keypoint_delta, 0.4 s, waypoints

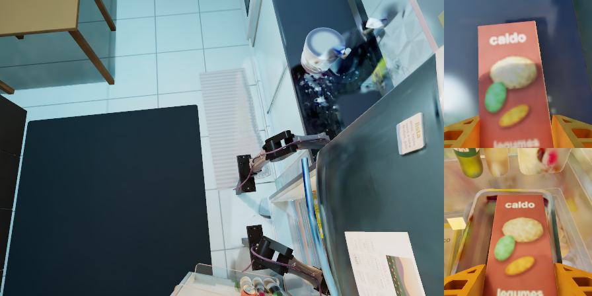R 567 1170 -204, 85 53 2, 2 1 -100, 46. L 615 1179 377, 63 77 3, 5 0 -100, 46. Camera 1248, 0 95 31, 100 0 0

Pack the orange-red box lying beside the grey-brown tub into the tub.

R500499500501500513501500487 L460487512484497470513498446
